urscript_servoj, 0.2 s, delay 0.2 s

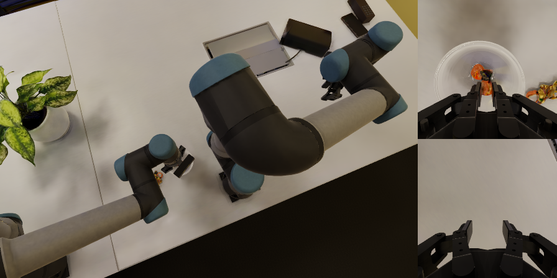R joints -356 -94 114 -110 -90 -140, 177 -843 221, 0 -1 -100, 83 -56 0, 46. L joints -174 -59 97 -128 -90 64, 181 -197 48, 0 0 -100, -50 87 0, 16. Camera -19 -266 941, 26 -11 -96, -39 -92 0
servoj([-6.2072, -1.6465, 1.9874, -1.9159, -1.5735, -2.4455]) # right
rq_move(118) # right
servoj([-3.0305, -1.0223, 1.6875, -2.2323, -1.5679, 1.1219]) # left
rq_move(208) # left

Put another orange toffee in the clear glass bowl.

servoj([-3.0287, -1.0244, 1.6819, -2.2256, -1.5679, 1.1238]) # left
rq_move(164) # left
